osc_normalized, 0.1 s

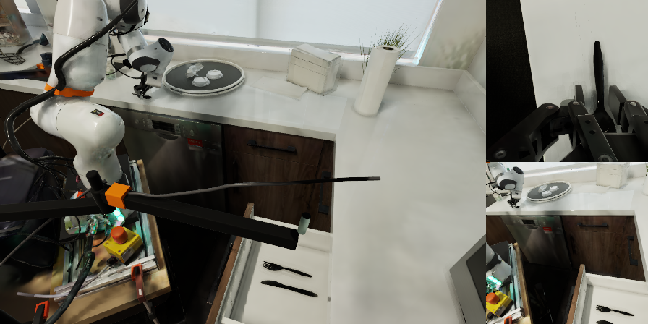R 173 625 24, -42 50 -76, 78 62 -2, 30. Camera 157 -695 615, 30 70 -65, 92 -40 0

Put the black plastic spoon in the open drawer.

[0.003, -0.001, 0.000, 0.000, 0.000, 0.000, 0.32]
